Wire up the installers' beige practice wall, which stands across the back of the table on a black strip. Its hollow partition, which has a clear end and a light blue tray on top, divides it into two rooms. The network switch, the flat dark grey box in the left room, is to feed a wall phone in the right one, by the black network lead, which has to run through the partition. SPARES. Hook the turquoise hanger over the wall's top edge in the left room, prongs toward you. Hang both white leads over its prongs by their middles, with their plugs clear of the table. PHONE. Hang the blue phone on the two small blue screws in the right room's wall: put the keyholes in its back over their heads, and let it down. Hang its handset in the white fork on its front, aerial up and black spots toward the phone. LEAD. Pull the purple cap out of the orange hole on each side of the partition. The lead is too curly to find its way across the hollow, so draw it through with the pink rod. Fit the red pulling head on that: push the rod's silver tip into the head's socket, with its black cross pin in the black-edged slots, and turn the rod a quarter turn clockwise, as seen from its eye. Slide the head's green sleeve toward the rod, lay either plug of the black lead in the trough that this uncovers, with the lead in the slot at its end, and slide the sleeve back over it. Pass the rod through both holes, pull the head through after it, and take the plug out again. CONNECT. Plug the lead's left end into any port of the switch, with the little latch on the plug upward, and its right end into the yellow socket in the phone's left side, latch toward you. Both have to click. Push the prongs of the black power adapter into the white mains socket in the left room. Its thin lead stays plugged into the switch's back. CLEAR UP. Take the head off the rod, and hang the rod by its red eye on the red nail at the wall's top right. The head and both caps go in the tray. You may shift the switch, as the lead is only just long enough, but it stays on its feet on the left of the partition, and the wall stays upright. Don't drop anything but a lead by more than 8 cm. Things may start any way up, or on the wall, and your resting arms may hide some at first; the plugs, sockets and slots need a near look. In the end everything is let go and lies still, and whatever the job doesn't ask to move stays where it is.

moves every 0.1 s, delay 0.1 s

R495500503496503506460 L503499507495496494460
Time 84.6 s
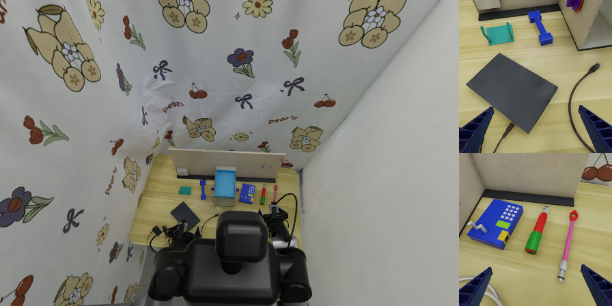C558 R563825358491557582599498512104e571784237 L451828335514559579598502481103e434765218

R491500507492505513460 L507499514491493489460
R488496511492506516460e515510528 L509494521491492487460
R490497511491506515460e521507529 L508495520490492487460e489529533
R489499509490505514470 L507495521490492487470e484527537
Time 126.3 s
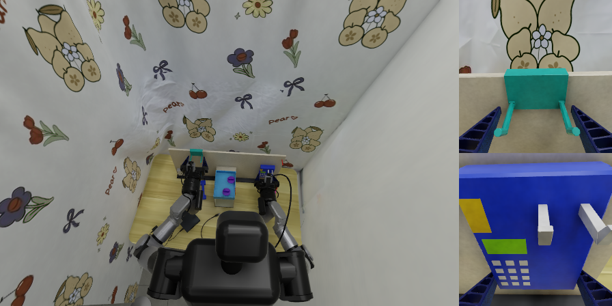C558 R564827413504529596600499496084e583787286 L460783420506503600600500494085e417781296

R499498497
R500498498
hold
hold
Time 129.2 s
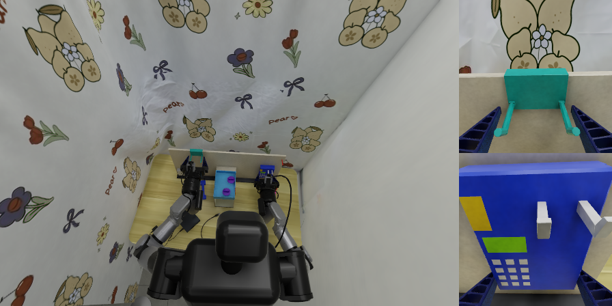C558 R564828413504528596600500496084e582788285 L460783420506503600600500494085e417781296

R500503499
R500503499
R500503499
R500503500
R500503500
R500503501501501501490
R499501501
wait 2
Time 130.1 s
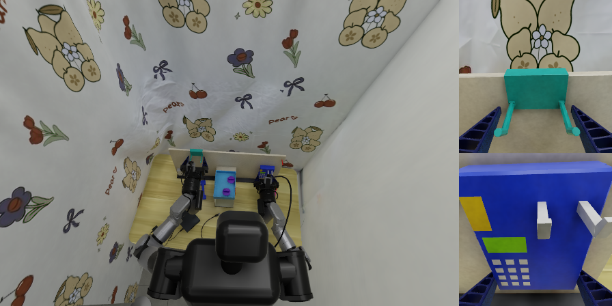C558 R563829413504528596600501496084e580788285 L460783420506503600600500494085e417781296

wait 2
R500499501
hold
R500499500501500500520
R500499500501500500520
R500499500501500500518
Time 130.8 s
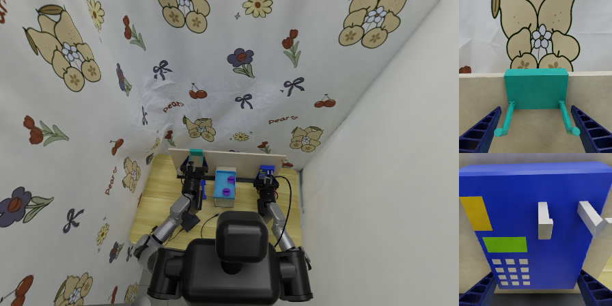C558 R563829413504527596600500496093e580789284 L460783420506503600600500494085e417781296

R501498501
hold
hold
hold
hold
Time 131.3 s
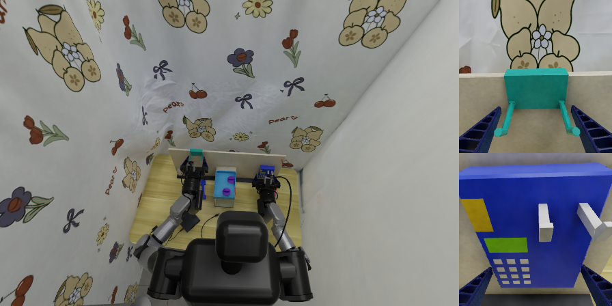C558 R563829413504527596600500496103e579789284 L460783420506503600600500494085e417781296

hold
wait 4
R500497488 L499500485
R500494477499500501500 L499500470
R499492472 L498500463
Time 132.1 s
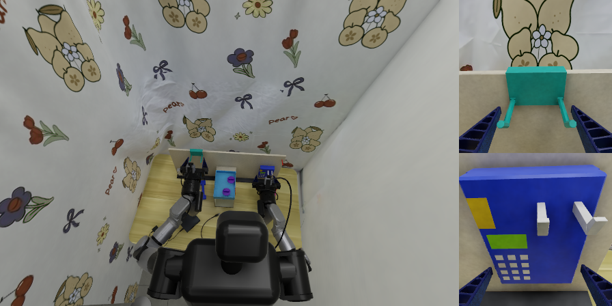C558 R564828410504527596600501495103e581789282 L460783416506503600600499494085e417782293

R499491479495501503500 L501511468496500501500
R500493485491502505500 L503523474493499501500
R500490492492501504500 L504524479493499500500
R499491495492502505500 L505527482492499500500
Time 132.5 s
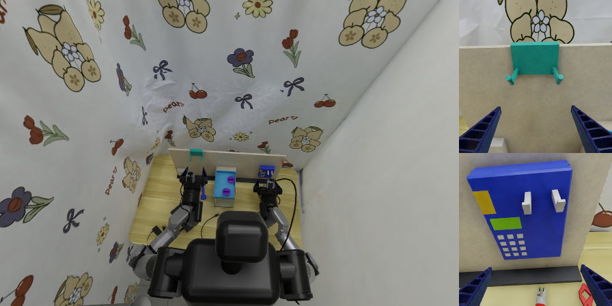C558 R564826401505536593600505492103e588787278 L460789404504509599600500496085e414783284

R500492495491502506500 L505530483491499500500
R500491495491502506500 L506533483491499500500e508506487
R500493498495501503500 L504520490495500500500e507505491
R500493498495501503460 L503521490494500499461
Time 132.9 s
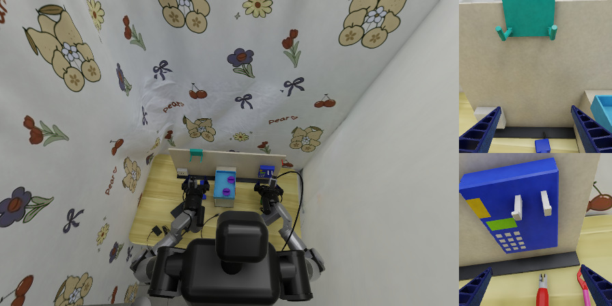C558 R565824399505548588598512488103e593784281 L462800398503520598600500497085e416784280

R502495494492502505460 L503527486492499500461
R502491495491503506460 L505534483490499501474
R501493498495501503470 L504521490494499500493
R501493499495501503483 L503520490494499500500
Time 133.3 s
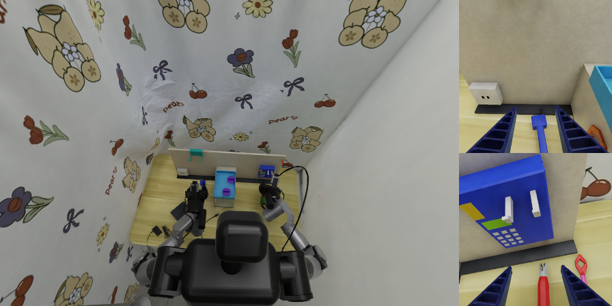C558 R565823397504558581597518482052e596781284 L463810393502530595600500498047e417786278

R501495495491502505494 L504528486492499500500
R502491496491503506500 L505535482491499500500
R501493498495501503500 L503521489494499500500e507504493
R502494497495501503500 L503521490494499500500
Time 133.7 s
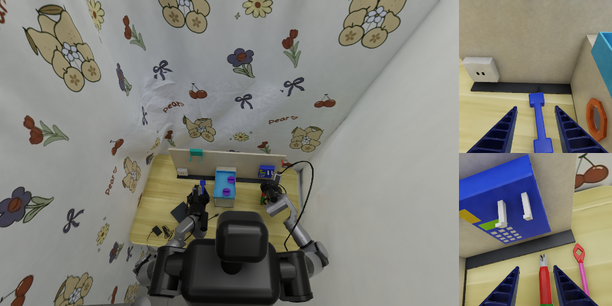C558 R566821394502567574595522477041e597779289 L465821387501540592600500500047e419787276

R501495494491502505500 L503527487492499500500
R503491496490503506500 L504535482490499501500
R502494499495501503500 L503520490495500500500
R503495498495502503500 L503521489494500500500
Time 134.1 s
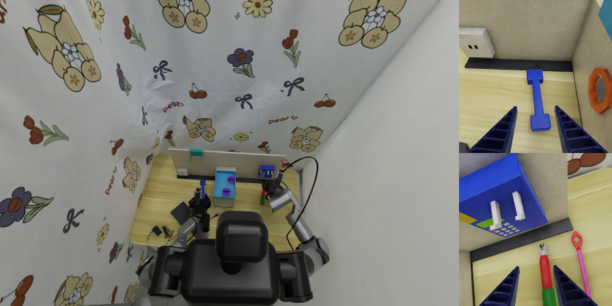C558 R567820392499575566592526471041e598777293 L466831382499549587600500501047e422788274

R501496494491503505500 L503528486492499500500
R502492495490503506500 L505534483490498500500e512505495
R502494498495502503500 L503520489494499500500e509504496
R498494496493505502500e492498513 L500506497
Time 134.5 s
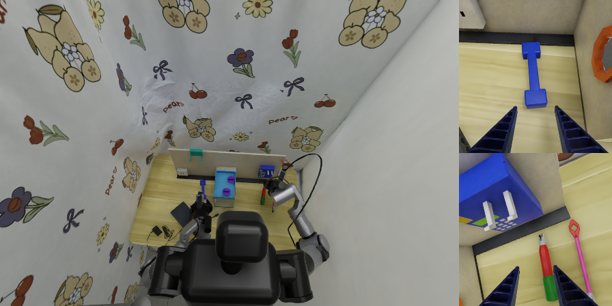C558 R567818390496582557589529465041e598775297 L468841377498558582600500502047e425789273

R492493491488508503500
R482487491488510502500
R479487489488511500500
R477488483489508503500
